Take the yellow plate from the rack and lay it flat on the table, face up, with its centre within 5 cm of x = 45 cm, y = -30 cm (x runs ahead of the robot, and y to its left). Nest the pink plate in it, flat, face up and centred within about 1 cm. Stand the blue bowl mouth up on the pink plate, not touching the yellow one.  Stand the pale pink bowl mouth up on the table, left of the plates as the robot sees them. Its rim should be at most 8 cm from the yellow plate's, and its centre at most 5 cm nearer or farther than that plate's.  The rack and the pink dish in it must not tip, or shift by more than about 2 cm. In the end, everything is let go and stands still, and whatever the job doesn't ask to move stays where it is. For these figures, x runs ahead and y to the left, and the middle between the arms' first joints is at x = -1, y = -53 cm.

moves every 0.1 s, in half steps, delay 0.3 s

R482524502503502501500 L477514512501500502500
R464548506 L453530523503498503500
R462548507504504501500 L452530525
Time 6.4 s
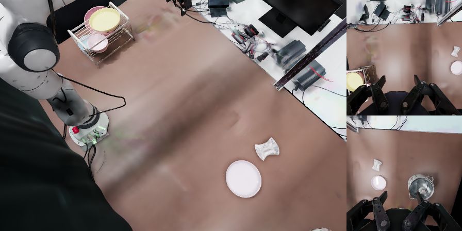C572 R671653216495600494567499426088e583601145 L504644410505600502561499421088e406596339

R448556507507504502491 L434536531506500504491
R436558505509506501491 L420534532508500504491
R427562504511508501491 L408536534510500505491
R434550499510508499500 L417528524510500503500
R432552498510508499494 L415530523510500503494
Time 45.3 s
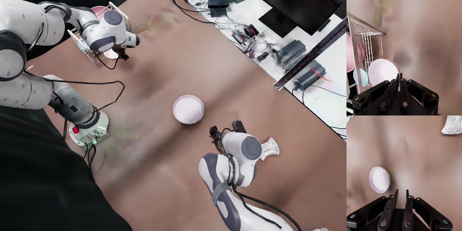C572 R549728297487595528540531414026e559611175 L429729414482597518566526430005e383594326

L582506455
L581510458
L582514457500496500496
L567516467
L569516466
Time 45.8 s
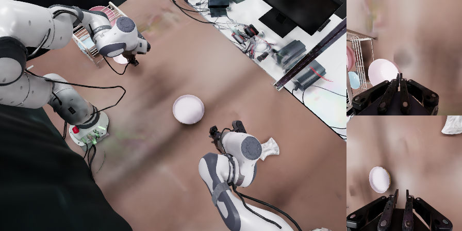C572 R549728297487595528540531414026e559611175 L443728405483597519565526428005e385594326

L572518465
L581518459
L571516465501496502496
L572518465
L574520464
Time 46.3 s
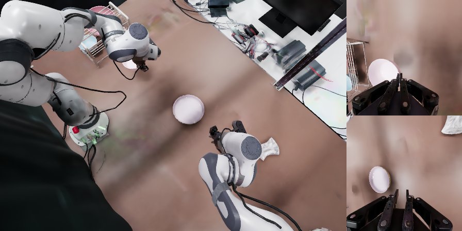C572 R549728297487595528540531414026e559611175 L456729398484597519565525428005e390594328

L581522459501496502496
L569520466
L572522463
L574524462
L581524459
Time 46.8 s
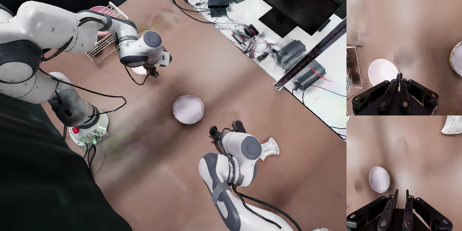C572 R549728297487595527540530414026e558611175 L470731390484597519564525427005e397595331

L571522465501496502496
L572526463
L576530461
L581534458500496500496
L584546456
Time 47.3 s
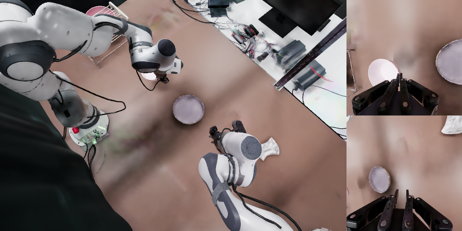C572 R549728297487595527540530414026e558611175 L482732382484597519563525426005e405596334

L579556460
L562554470
L549558481
L539556491
L531550498
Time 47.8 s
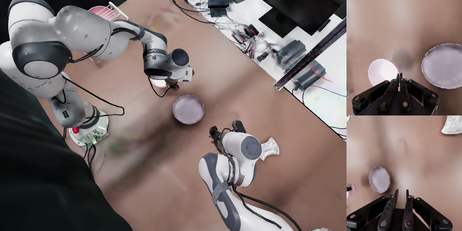C572 R549728297487595527540530414026e558611175 L496738374484597518563524426005e415599337

L526546502
L522544503
L520540504
L518538504
L516530505
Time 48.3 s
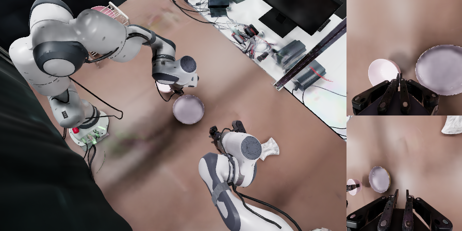C572 R549728297487595527540530414026e558611175 L500745371482597517563525426005e423602341

L515528506
L513530506505500496496
L513532506505500496496
L511532507505500496496
L511528507504498494496
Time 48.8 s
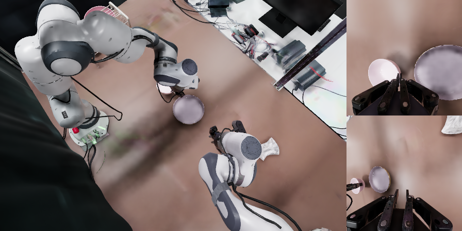C572 R549728297487595527540530414026e558611175 L500748371482597517563525426005e426604342

L511522509504498494496
L511518509504498494496
L510516509505498496496
L510514509505498496496
L508514506
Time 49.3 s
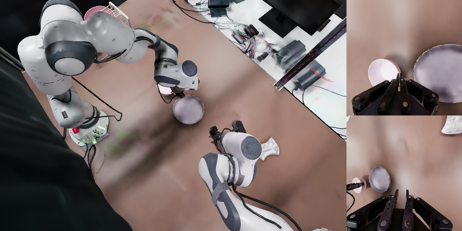C572 R549728297487595527540530414026e558611175 L501750371482597517563524426005e428605343

L506512504
L503506503
L501502502500500500527
L501498502500500500527
L500496500500500500527
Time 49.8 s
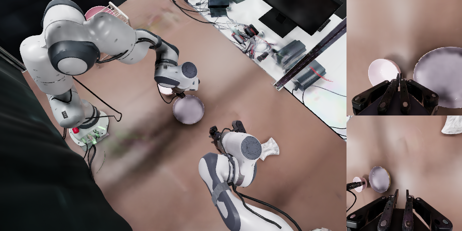C572 R549728297487595527540530414026e558611175 L502752371483597518564525427005e429606343

L498496501500500500515
L496498499
L496498499
L496498499
L496498499
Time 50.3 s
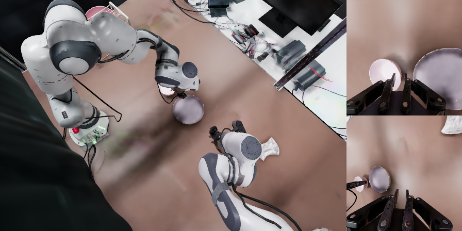C572 R549728297487595527540530414026e558611175 L502752372483597518564525427032e429606344

L496498499
L496498499
L496498499
L496498499
L496498499
L496498499
L496498499
L496498499
L496498499
L497498499
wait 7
L501474496497486499500
L504452492493472498500
L499432492488456496500
L497420497485448494500
L483420506485444494500
L473426514485442494500
L462434517484442495500
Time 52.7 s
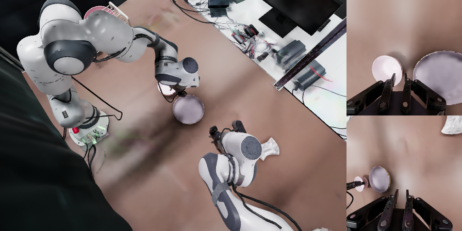C572 R549728297487595527540530414026e558611175 L501744371482598510577521440032e424603342

L454440520484442495500
L448442520484442495500
L446442521484440495500
L446440521483440493500
L448438520485440493500
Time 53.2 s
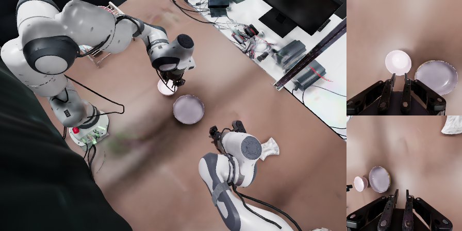C572 R549728297487595527540530414026e558611175 L494733375482598496593515465032e415599340

L448438520485440493500
L450438519485440493500
L449440518483442493500
L451442517483442493500
L449446518483442493500
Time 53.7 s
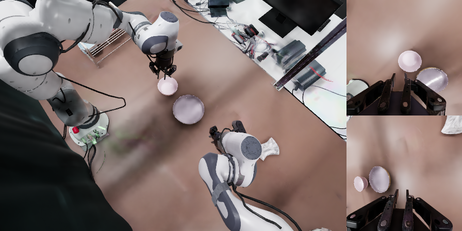C572 R549728297487595527540530414026e558611175 L483722381489598482599511499032e404596336

L449450518482440491500
L449454518484440491500
L446456516484440491500
L446458514482440491500
L446460514482440491500
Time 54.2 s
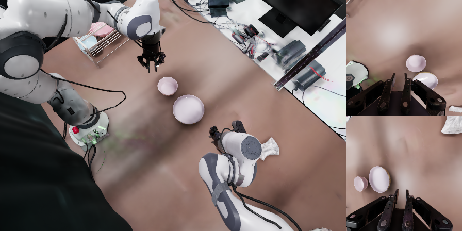C572 R549728297487595527540530414026e558611175 L471713385499596471594511533032e394594331

L442462516479442494500
L440466516477442495500
L439470514476442498500
L438474517474442498500
L438478515474444498500
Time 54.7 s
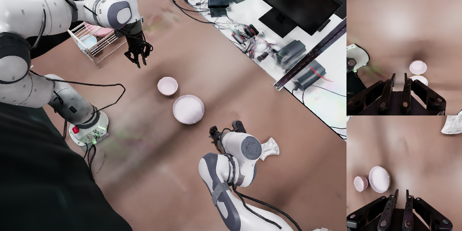C572 R549728297487595527540530414026e558611175 L458708389511592463577515562032e387594326

L436480518473444496500
L436484516473442496500
L434488516473442496500
L438492515476446498500
L446492514480450496500
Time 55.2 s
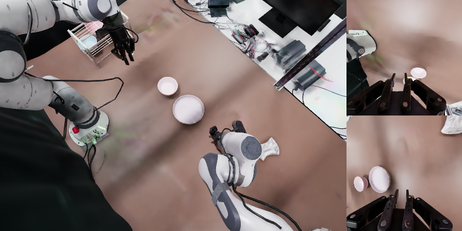C572 R549728297487595527540530414026e558611175 L443705391523586455553528580032e383595324

L458492512482458498500
L479490512488470496500
L487490511490474495500
L491490511492476496500
L489490512492476496500
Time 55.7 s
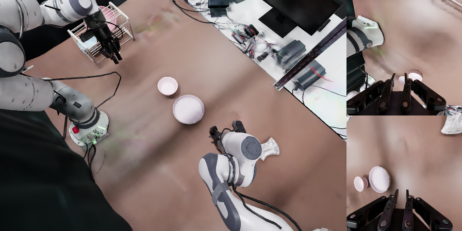C572 R549728297487595527540530414026e558611175 L430706393534581452530539587032e381595323

L489490512492478496500
L490490514492478496500
L492490513492480496500
L492490513494480496500
L494492515494482496500
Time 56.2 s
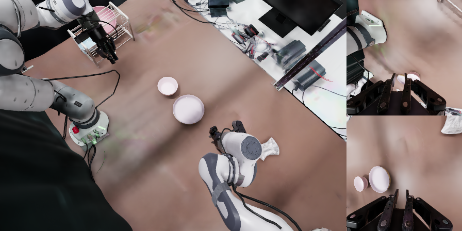C572 R549728297487595527540530414026e558611175 L426706393538579452522543587031e381595323

L498492513496484495500
L505490513496488495500
L508490512498490494500
L509490514499490496500
L509490514499490496500
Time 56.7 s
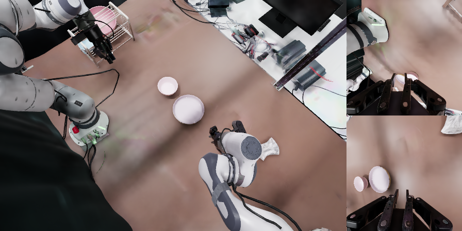C572 R549728297487595527540530414026e558611175 L423707393541578452517546587031e380595323

L509490514499492496500
L506492513499494496500
L504494511
L503496509
L503496508
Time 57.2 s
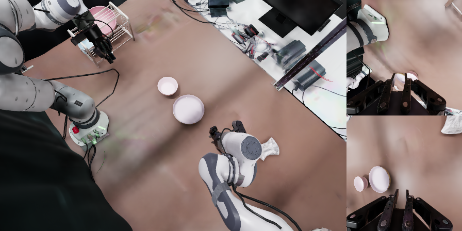C572 R549728297487595527540530414026e558611175 L424706394543576452515546587031e380595323

L502498506
hold
hold
hold
L502504499
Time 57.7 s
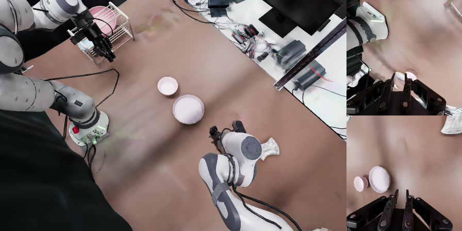C572 R549728297487595527540530414026e558611175 L424705395545576454514546588031e380595323

hold
hold
hold
L498504501
L498504501
hold
